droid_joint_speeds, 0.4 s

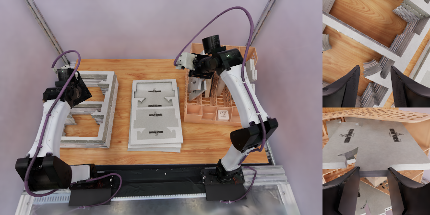R joints 17 99 115 -68 -3 -68, 408 -206 306, 57 23 -79, 82 -14 56, 40. L joints 3 75 72 -46 -10 -24, 334 334 218, 62 20 -76, 45 -88 15, 40. Camera -139 5 936, 49 -3 -87, -4 -100 2

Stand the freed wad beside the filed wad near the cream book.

[-0.18, 0.43, 0.41, -0.26, -0.27, -0.09, 0.64, 0.00, 0.00, 0.00, 0.00, 0.00, 0.00, 0.53]
